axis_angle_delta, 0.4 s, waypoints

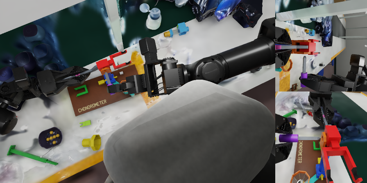R 308 76 223, 26 69 -68, 1 -70 -71, 18. L 403 144 219, 4 -97 -25, -100 -4 0, 8. Camera 145 34 873, 19 -7 -98, -34 -94 0

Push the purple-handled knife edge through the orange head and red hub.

right position: 0.0 0.0 0.0; rotation: -0.11 -0.88 0.47 0.1; gripper: 0.0
left position: 0.1 0.0 -0.7; rotation: -0.06 0.07 -1.00 0.4; gripper: 0.0
